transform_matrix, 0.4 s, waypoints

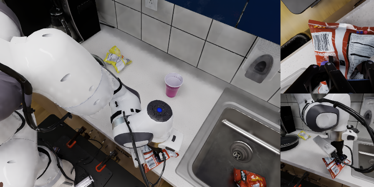R 303 -268 78, 3 0 -100, 58 82 1, 42. Camera 38 -383 887, 47 33 -82, 58 -82 0
matrix: -0.816 0.577 0.029 0.303 0.577 0.817 -0.002 -0.268 -0.025 0.015 -1.000 0.078; gripper: 0.042

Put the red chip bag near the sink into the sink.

matrix: -0.812 0.584 0.000 0.291 0.584 0.812 -0.003 -0.263 -0.002 -0.002 -1.000 0.085
